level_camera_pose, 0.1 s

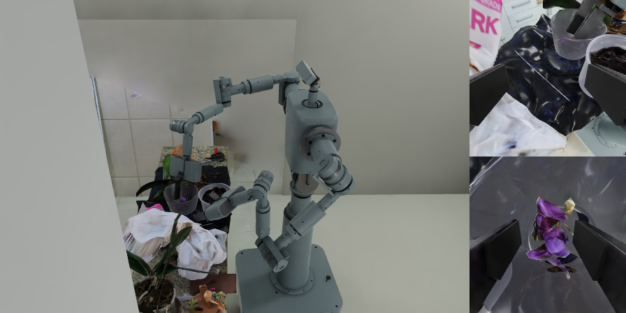R -223 1159 1373, -11 92 -39, -81 15 57, 61. L -114 1073 1202, -63 64 43, 56 -1 83, 88. Camera 1219, 0 56 83, 100 0 0
R444790593489592461419515557061 L471768551437564543556499583088

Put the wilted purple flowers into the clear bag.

R444786593489591461419515557059
